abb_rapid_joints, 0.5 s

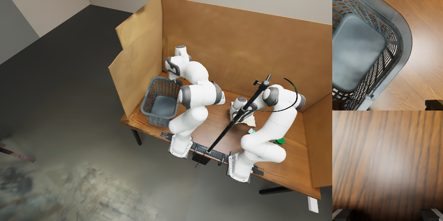R joints -4 35 13 -138 -46 168 -5, 424 -117 13, -1 -2 -100, 98 21 -1, 62. L joints 45 -19 -17 -135 -8 106 32, 370 420 379, -13 -13 -98, 70 -71 0, 77. Camera -515 193 1300, 50 20 -84, 37 -93 0
T_ROB_R: MoveAbsJ [-3.8,34.6,13.4,-138.5,-45.8,168.2,-4.7], vmax, fine, tool0;
T_ROB_R: g_MoveTo 61.9;
T_ROB_L: MoveAbsJ [44.8,-19.2,-17.2,-135.4,-8.5,106.5,32.2], vmax, fine, tool0;
T_ROB_L: g_MoveTo 76.8;

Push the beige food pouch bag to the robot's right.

T_ROB_R: MoveAbsJ [-12.4,32.8,13.2,-141.2,-47.1,170.3,-12.8], vmax, fine, tool0;
T_ROB_R: g_MoveTo 62.4;
T_ROB_L: g_MoveTo 78.0;
